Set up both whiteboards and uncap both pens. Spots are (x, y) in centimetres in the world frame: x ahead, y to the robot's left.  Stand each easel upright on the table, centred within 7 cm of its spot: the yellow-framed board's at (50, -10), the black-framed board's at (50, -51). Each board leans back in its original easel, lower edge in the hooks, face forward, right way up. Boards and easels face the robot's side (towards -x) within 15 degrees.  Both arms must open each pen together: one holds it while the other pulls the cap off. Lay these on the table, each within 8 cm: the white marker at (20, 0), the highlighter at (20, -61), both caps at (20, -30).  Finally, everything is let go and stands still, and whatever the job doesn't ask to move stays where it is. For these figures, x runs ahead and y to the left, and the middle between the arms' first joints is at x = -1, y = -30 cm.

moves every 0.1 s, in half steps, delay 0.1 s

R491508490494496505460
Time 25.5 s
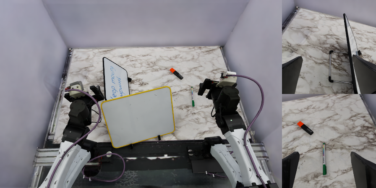C560 R587680367509523597599507489089 L437678359483506598596477518090

R480514480488494511460
R453532450470488521464
R428544428458482531490
R405550402446480532494
R398554387440484529500
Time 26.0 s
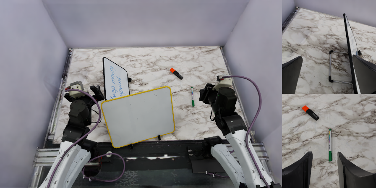C560 R578688359496541591599515497042 L437678359483506598596477518090

R400564378439490516500
R413574374443500502500
R432570384457510487500
R445560399474516480500
R450548413497520479500
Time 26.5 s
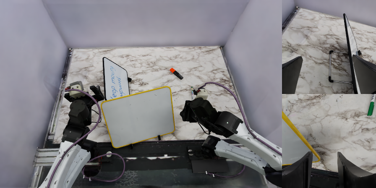C560 R553703333478572566598516514042 L437678359483506598596477518090

R447542422513518481500
R437538425529512488500
R424536429540504497500
R419528438548496509500
R417520445548490519500
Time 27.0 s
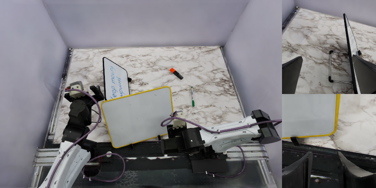C560 R540719311488571569597493524042 L437678359483506598596477518090

R426502464542490527500
R431492476535490531500
R448480493525494528500
R463472503520498522500
R474470510515500516500
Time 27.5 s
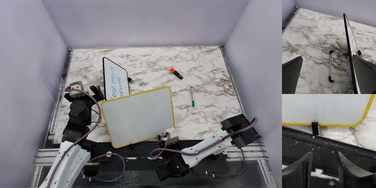C560 R532724304478559577596497529042 L437678359483506598596477518090

R480472510513500512500
R482472510514498509500
R484474509512498508500
R487476509511498506500
R494484508510498502500
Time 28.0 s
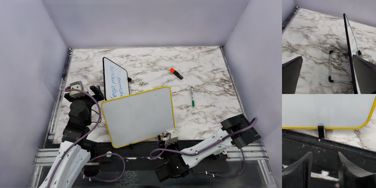C560 R529722305475556579596502529042 L437678359483506598596477518090

R501490507507498499500
R505496503
R506498500
R506500500
hold
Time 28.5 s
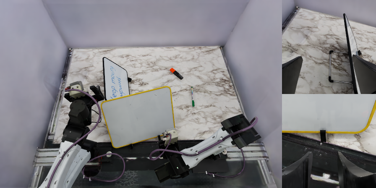C560 R529721306474553581595501530042 L437678359483506598596477518090

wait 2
R496522501
R490544501499504499500
R485558508
R486566515
R487556533
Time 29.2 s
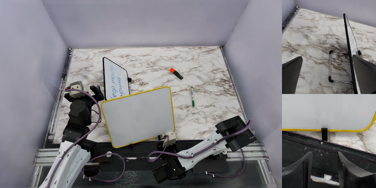C560 R527726306476553581596499529042 L437678359483506598596477518090

R484546546
R483538550
R479530545
R478520533500494503500
R479514524500494506500
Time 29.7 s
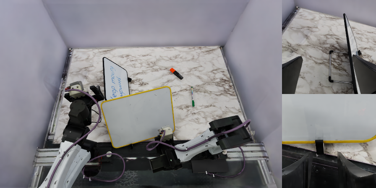C560 R526733314479554581596498526042 L437678359483506598596477518090

R484508515500496506500
R491506511
R495502507
R499502508
R502502509
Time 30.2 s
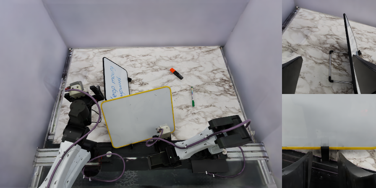C560 R524734315476554581596499528042 L437678359483506598596477518090

R502502509
R502502506
hold
hold
hold
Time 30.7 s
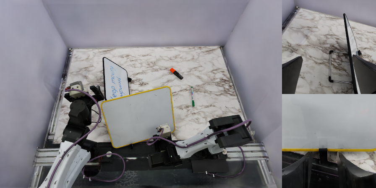C560 R524734315476554581596500528042 L437678359483506598596477518090

hold
hold
hold
R501500501501500499460
R501500501501500499460
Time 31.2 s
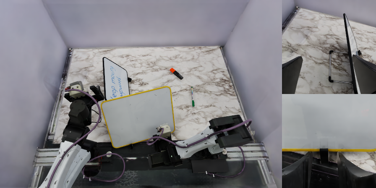C560 R524734315476554581596501528028 L437678359483506598596477518090

R501500501501500499472
R500500500500500500488
R500500500500500500488
R500500500500500500488
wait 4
R503494500
R503488500
R514478501
R524472500500504500490
R547470499500508500490
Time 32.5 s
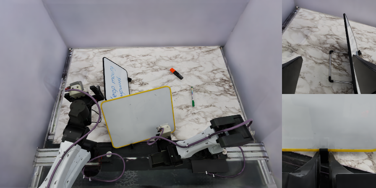C560 R526733316477554581596498529013 L437678359483506598596477518090

R563472495501512504490
R580478496501516507490
R590484496501516507490
R591488503501518507490
R589490507501518507490
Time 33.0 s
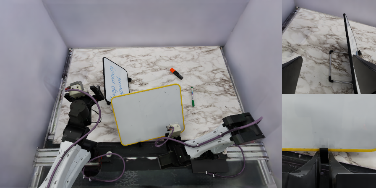C560 R540730316482555582597498523013 L437678359483506598596477518090

R571492514501514504490
R555492520503510503490
R534494526501506501490
R520494528
R513498526503500500490
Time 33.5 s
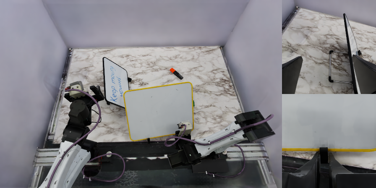C560 R550730319485555582598500518013 L437678359483506598596477518090

R504502520
R496514511503494500490
R495520507
R493522504
R493522501
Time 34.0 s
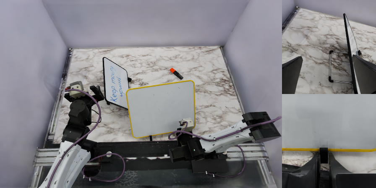C560 R552732322484554583598500519013 L437678359483506598596477518090

R492514499
R493510498
R493506498
R494504500
R494504500
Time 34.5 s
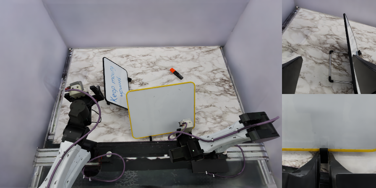C560 R551733322484553583598500519013 L437678359483506598596477518090

R494502500
R496502498
R496502498
R496502498
hold
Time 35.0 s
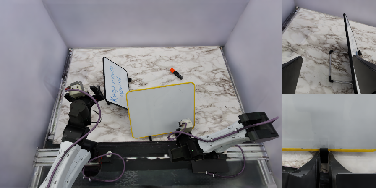C560 R551734322484553583598500519013 L437678359483506598596477518090

hold
hold
hold
L514512485505500490466
L529522472508500479466
L550532453514500464476
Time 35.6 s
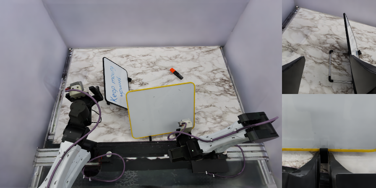C560 R551734322484553583598500519013 L439681358485507599596475516057

L554532444516496451500
L548534442516488446500
L535546445512482447500
L511542458507476457500
L495524470508472461500
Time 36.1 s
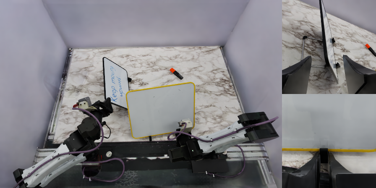C560 R551734322484553583598500519013 L456689347498502600587451502056

L477502486508472469500
L475494496506476479500
L480494499504484486500
L486494499503490492500
L493498498502494496500
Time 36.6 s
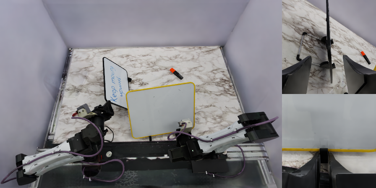C560 R551734322484553583598500519013 L453690345487500599580440510056

L496500498
hold
hold
hold
hold
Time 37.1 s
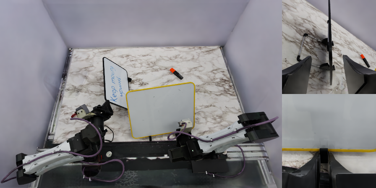C560 R551734322484553583598500519013 L453689345485499599578439512056

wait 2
L508512515
L512522529
L521534545
L531538553
L542530554503510495500
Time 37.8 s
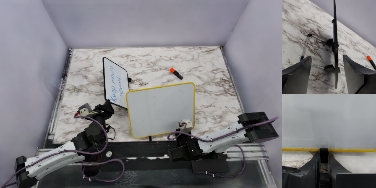C560 R551734322484553583598500519013 L452695349480501598581443517056

L544518549508512488500
L544504547513512481500
L540498545514510480500
L537494548516506478500
L535492549517506477500
